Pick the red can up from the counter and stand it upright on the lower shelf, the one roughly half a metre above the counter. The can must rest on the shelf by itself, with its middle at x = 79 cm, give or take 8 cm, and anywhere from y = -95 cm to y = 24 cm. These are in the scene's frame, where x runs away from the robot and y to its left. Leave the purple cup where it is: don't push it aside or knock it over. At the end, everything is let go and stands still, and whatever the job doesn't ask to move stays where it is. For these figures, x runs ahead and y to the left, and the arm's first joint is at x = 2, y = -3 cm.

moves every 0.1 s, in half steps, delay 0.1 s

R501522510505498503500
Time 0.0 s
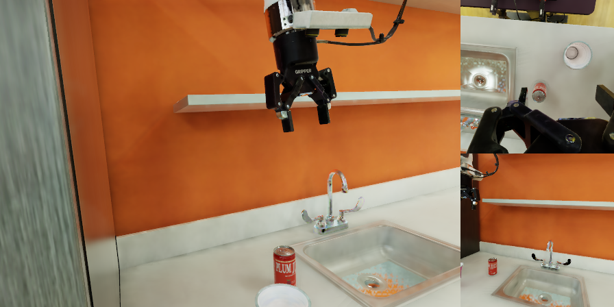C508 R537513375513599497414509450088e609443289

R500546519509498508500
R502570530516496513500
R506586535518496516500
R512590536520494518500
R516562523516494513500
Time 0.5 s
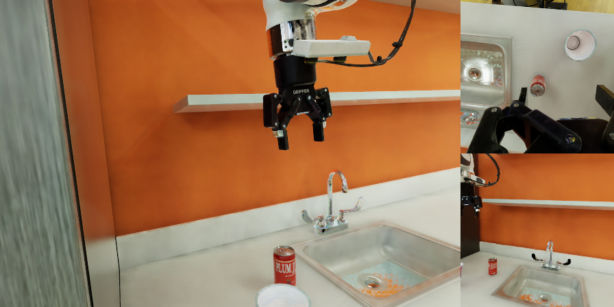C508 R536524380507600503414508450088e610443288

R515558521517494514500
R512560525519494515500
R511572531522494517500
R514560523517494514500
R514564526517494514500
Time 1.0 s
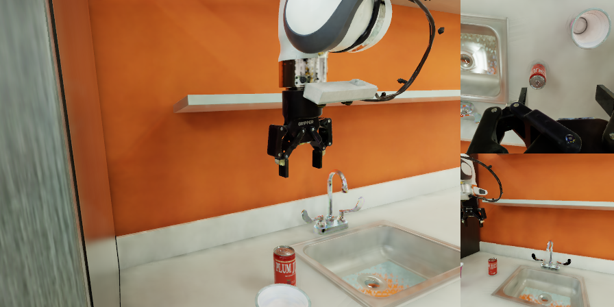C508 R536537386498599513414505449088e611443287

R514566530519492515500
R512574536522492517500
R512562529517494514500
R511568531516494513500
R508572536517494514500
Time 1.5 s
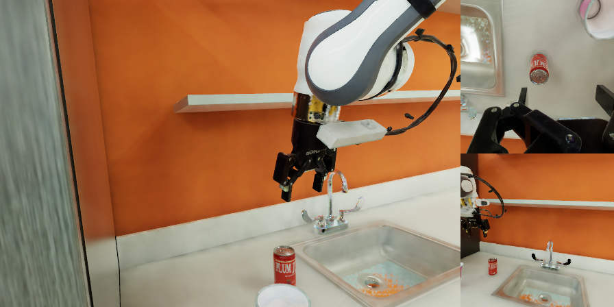C508 R537550391489597524415503448088e610443288

R506582542519494515500
R509568534515494510500
R509570534515494510500
R506564538515494510500
R506562538517494511500
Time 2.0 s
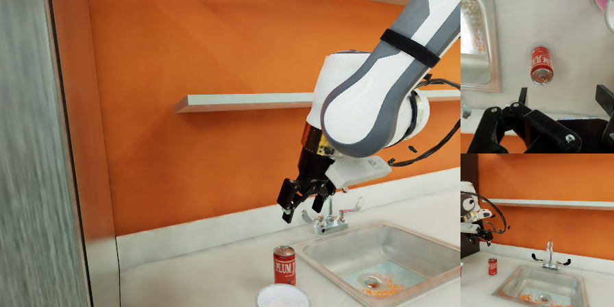C508 R537563396480592533415501447088e606442296

R506560535513494509500
R505550529512494508500
R504540527509494504500
R504532524509494504500
R501524520508494503500
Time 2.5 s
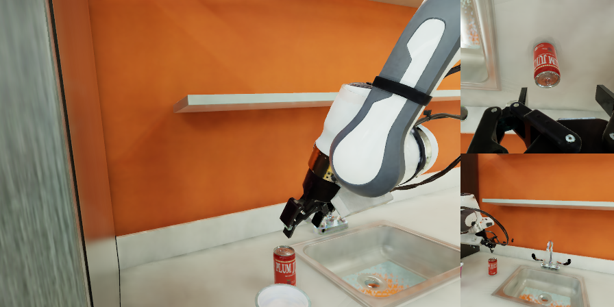C508 R538573400474589539416499446088e601442308

R503522517508494503500
R503520517508494503500
R501518513508494503500
R500520512508494503500
R499514509506496502500
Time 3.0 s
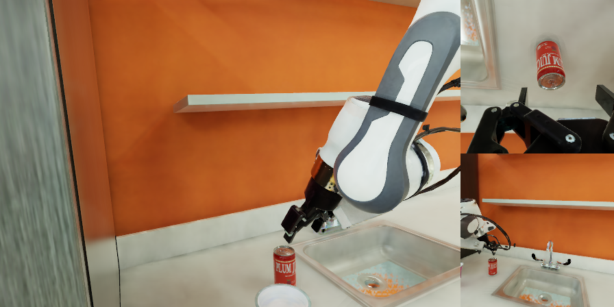C508 R538577403472587541416499445088e598443315

R498510506504496501500
R501504506
R501498506
R500496507
R500496507
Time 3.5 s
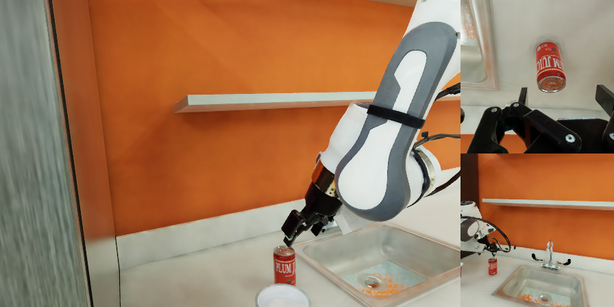C508 R538579403471586542417499444088e596444318

R501498506
hold
hold
hold
hold
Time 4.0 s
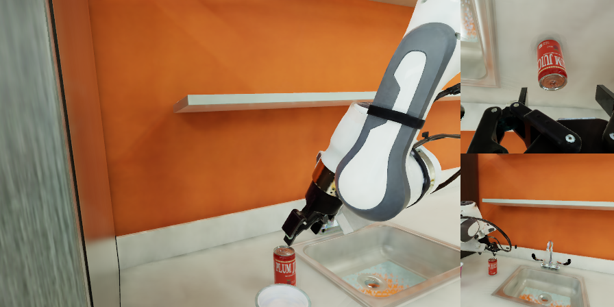C508 R538578403471586543418500443088e596444318

hold
hold
R493516510
R489534521
R478558534
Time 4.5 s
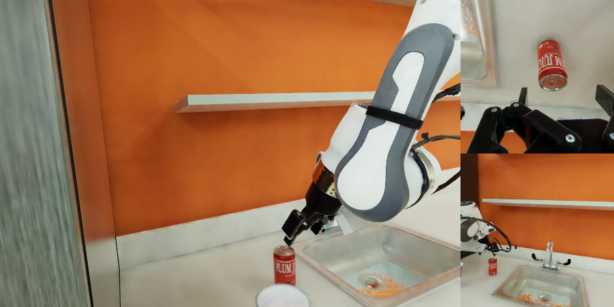C508 R538579404471585543417500444088e595445320

R470578542
R466582545
R466580545
R470570542
R473558537
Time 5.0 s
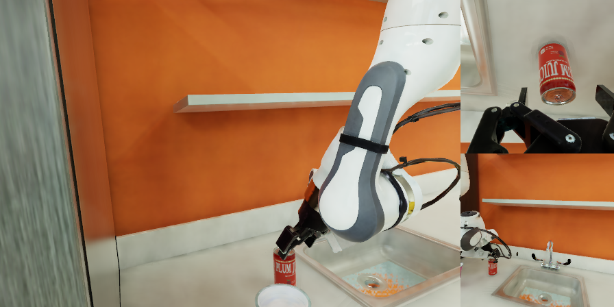C508 R535590409471586543417500444088e588450333

R476546532
R480536527
R482522520
R485516516
R486514515
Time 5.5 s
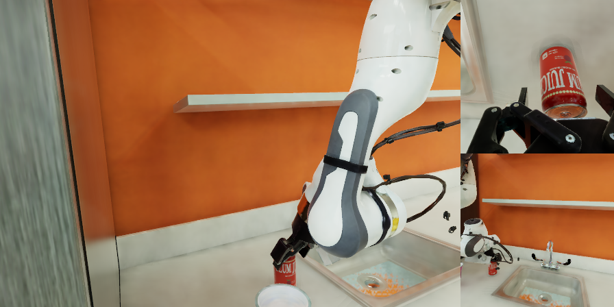C508 R533598413471586543417500443088e582456342

R486514515
R487514516
R487516516
R488512514
R491508511
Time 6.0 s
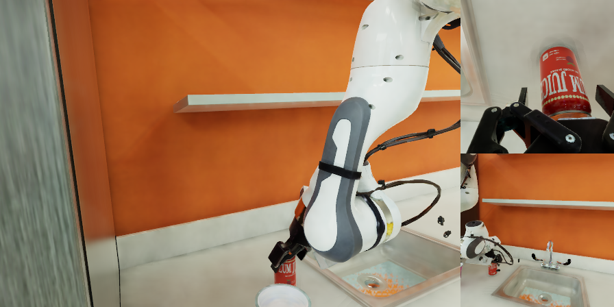C508 R531601415471586543418501443088e581459345

R490502508
R491498506
R492496505
R492496505500500500460
R495498504500500500460
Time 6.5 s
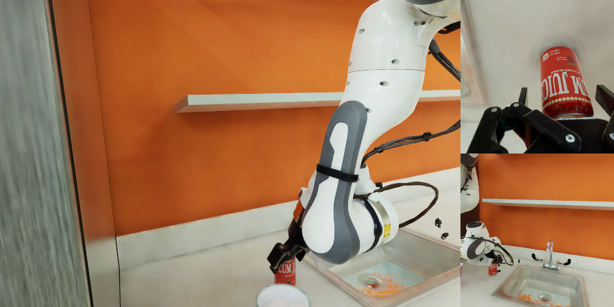C508 R531602416471586543418501443087e580460346

R497500501500500500460
R500500500500500500460
R501502498498500499460
R501502498498500499460
R501502498498500499460
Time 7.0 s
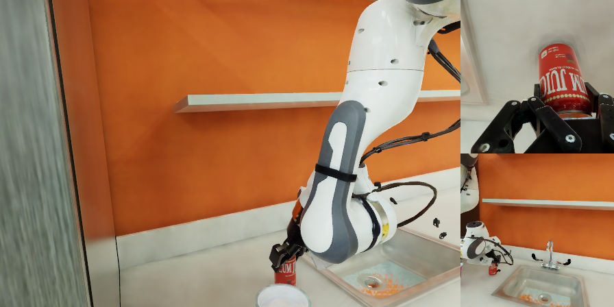C508 R530602416471585543418501443058e580460346

R501502498498500499460
hold
hold
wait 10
R502478497
R502454497
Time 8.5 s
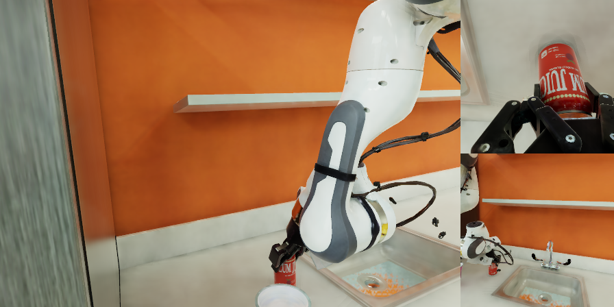C508 R530602416471586543418501443058e580459345

R502410497
R501366498
R501326498
R504354493505500503490
R509348487505500503490
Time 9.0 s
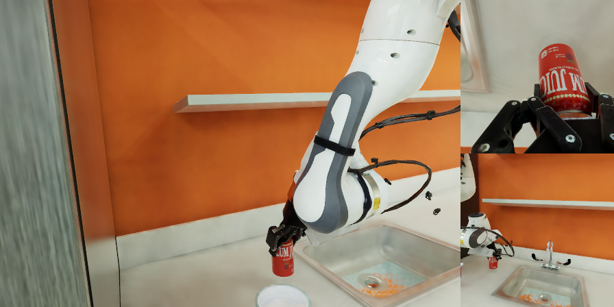C508 R529589418472587541417500444058e585452336

R514372483
R513384484
R512390489
R511396490
R512374493
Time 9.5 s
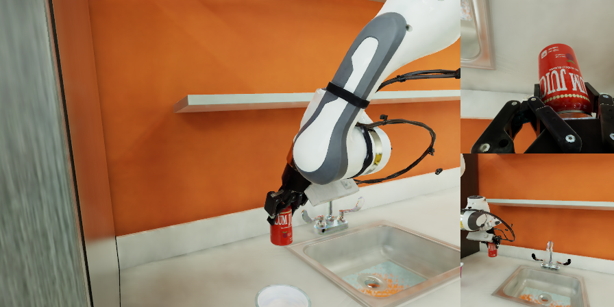C508 R529569417471587540418500443058e595445320

R509352497
R509330501
R508316505506502502490
R513360506506504502490
R514362507504504501490
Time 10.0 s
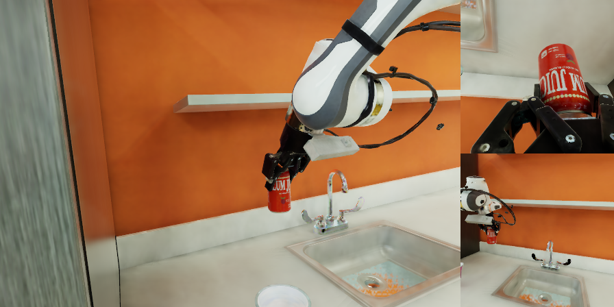C508 R528546416470587539419499442058e604442305

R513364509504504501490
R510348514506504499490
R508330517506504499490
R510322518506506499490
R513322520507506497490
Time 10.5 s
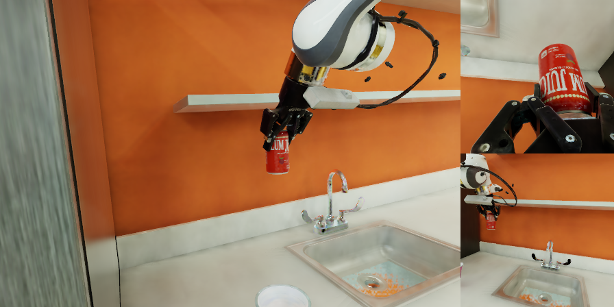C508 R527521416469587538419497441058e611442295

R512324525507508497490
R512328529507508497490
R508332543505508496490
R503336554505508496490
R491348583505510496490
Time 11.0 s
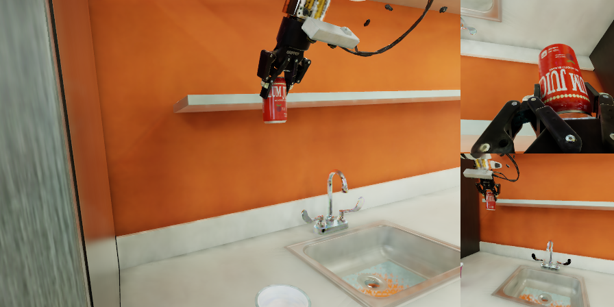C508 R527491416468587538420497440058e612443292

R479362608505510496490
R470398626503510495490
R465430635503510495490
R464450636503510495490
R476466611503510495490
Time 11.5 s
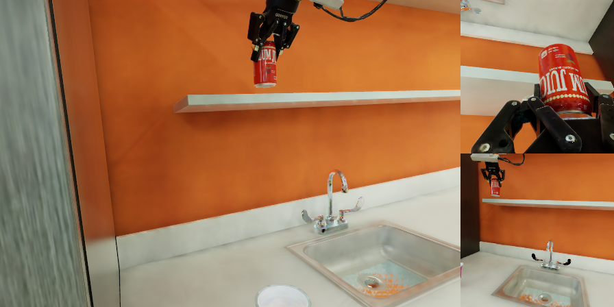C508 R523471428469587538420497440058e606442304

R477474609505510496490
R478478610505510496490
R477480616507510497490
R485482600506508499490
R485488600506508499490
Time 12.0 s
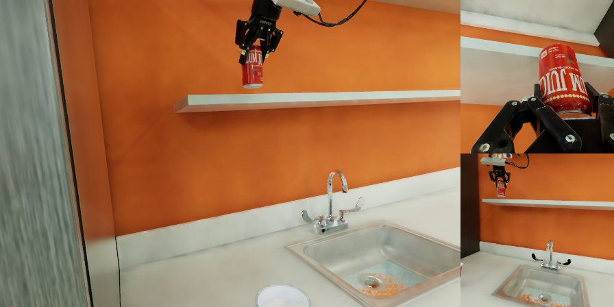C508 R516470442470588537420497440058e597444319

R488492595506508499490
R489492591507508497490
R490492584507508497490
R495492578507506497490
R502488563508508498490
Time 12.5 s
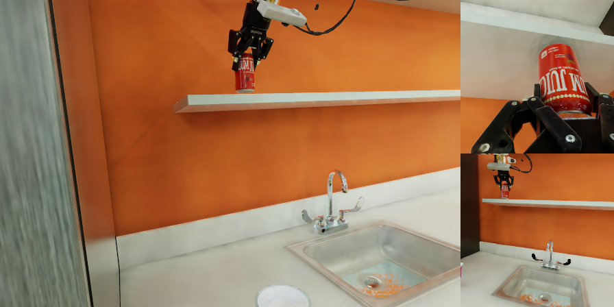C508 R511472453470588536419497441058e591448330

R506486557508508498490
R509484551508506498490
R510484550508506498490
R510486550507506497490
R510488550507506497490
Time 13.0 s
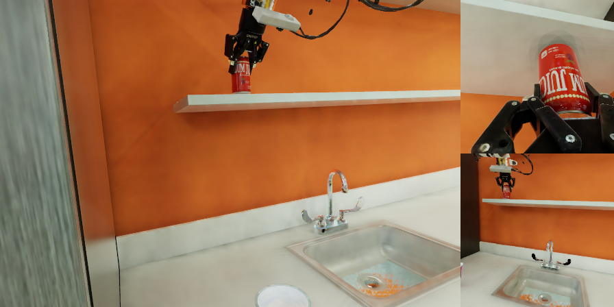C508 R509473458470588537419497441058e588451335

R510488550507506497490
R512488548508506498490
R515486543508506498490
R516486537508506498490
R519484534508506498490
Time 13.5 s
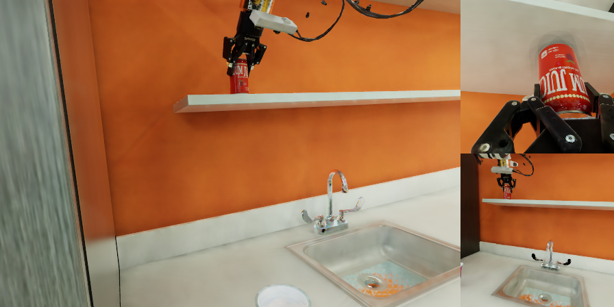C508 R508474461470588536419497441058e586453338

R518482531508506498490
R519482529508506498490
R519484529508506498490
R517488525506506499490
R509492520504504501490
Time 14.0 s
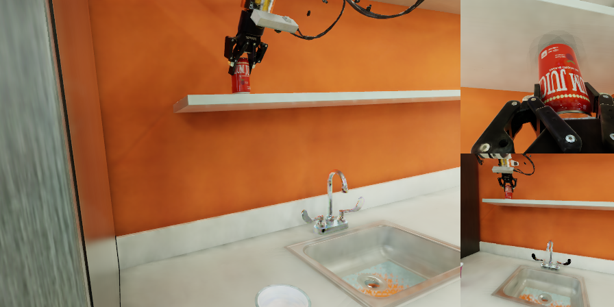C508 R510472463471588539419499442058e586453339

R500496512
R493498503
R493498500
R494498498
hold
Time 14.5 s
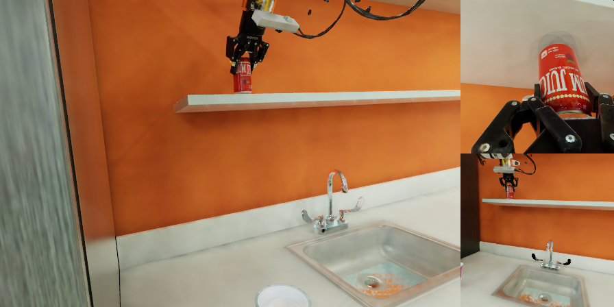C508 R510472465472587540418500442058e586454340

hold
hold
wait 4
R501508498
R501514498
R501516498
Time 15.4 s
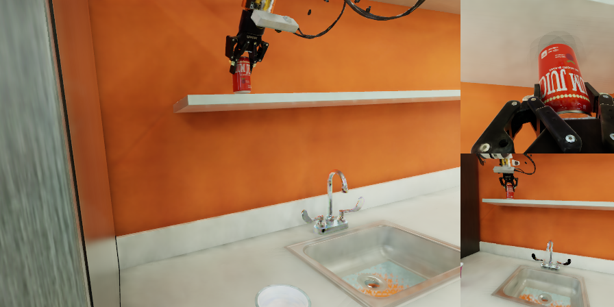C508 R510472465471587540418500443058e586454340

R502518497
R503518495
R504514493
R505516492
R505516492
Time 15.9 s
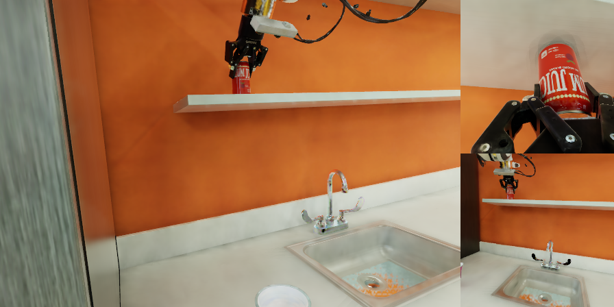C508 R509475466471587541418500443058e586454340

R508514488
R509520487
R509526487
R509528487
R509534487
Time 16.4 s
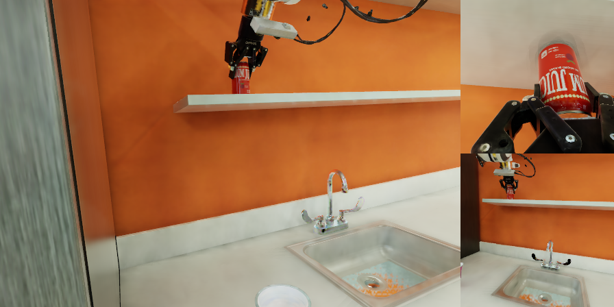C508 R509475466471586542418500443058e587453339

R509540487
R509542487495500497490
R507548486493500496490
R500500500500500500490
hold
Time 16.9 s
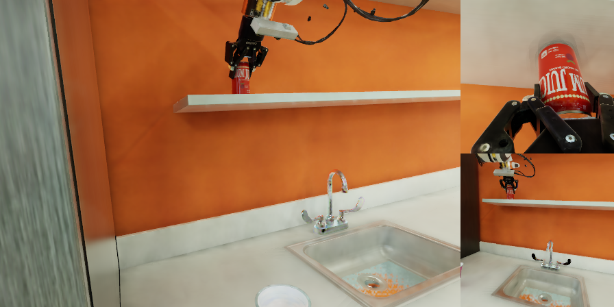C508 R509475466470585543418500443058e587453338

hold
hold
R500500500500500500531
R500500500500500500531
R500500500500500500531
R501502498500500500523
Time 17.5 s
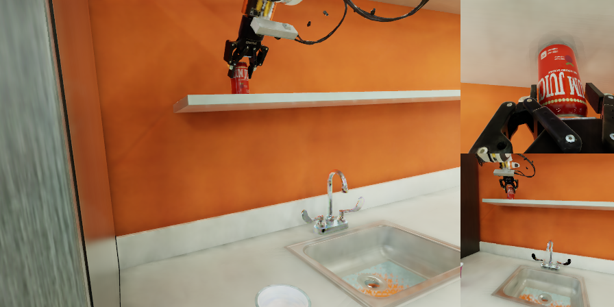C508 R509474467470585543418500443070e587453338

R501504498498500499513
R501504498
R510494488
R518482476
R533462453
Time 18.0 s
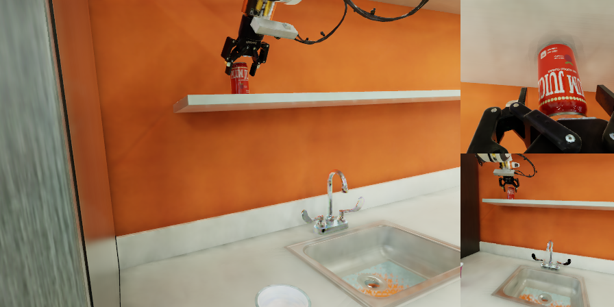C508 R509474467470585544418500443088e588452338

R549444429
R559436410
R567434398
R561448403
R551462414
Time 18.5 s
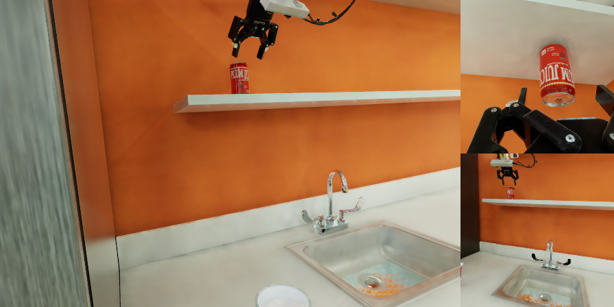C508 R516461458470584545417501444088e592448331

R535488439494498498500
R522506459494498498500
R512518474494498498500
R509520482494498498500
R508516484
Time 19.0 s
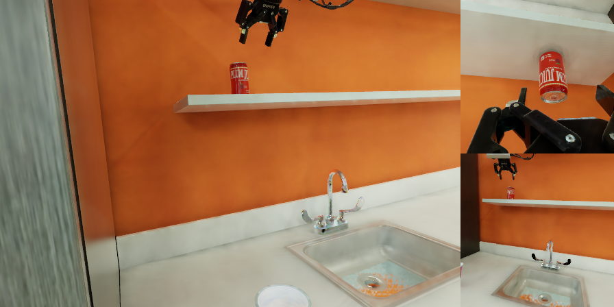C508 R520457451471584545417501444088e595445324

R507510486
R507506486
R506502487
R502500489
R502500494
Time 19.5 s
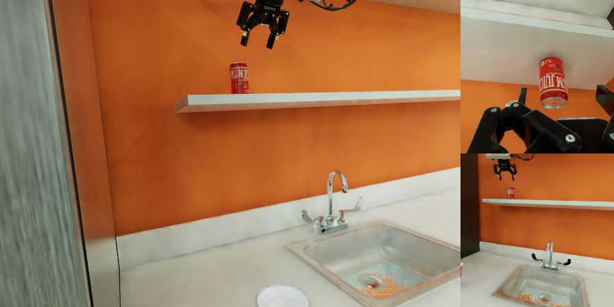C508 R521458450471585544417501444088e596445323

hold
hold
hold
hold
hold
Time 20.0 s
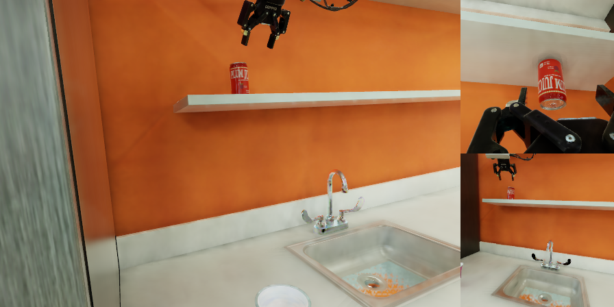C508 R522458449471585543417500444088e596445322

hold
hold
hold
hold
hold
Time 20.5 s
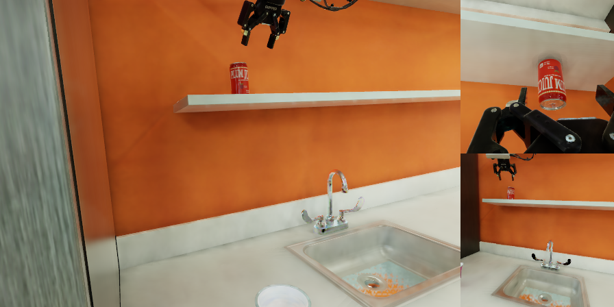C508 R522458449471585543418500443088e596445322

hold
hold
hold
hold
hold
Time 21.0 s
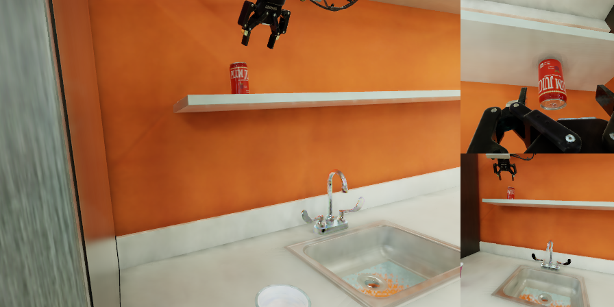C508 R522458449471585543417500444088e596445322

R496500502
R496500502
R496500502
R496498502
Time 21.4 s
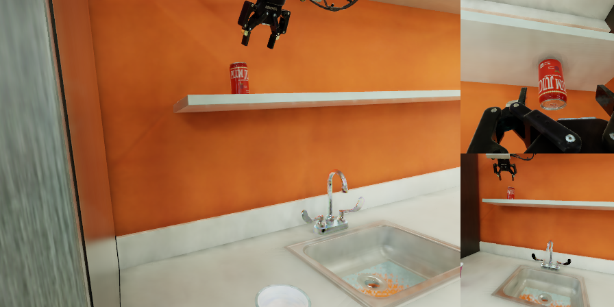C508 R522458449471585543417500444088e596445322

R496498502
R497498501
done
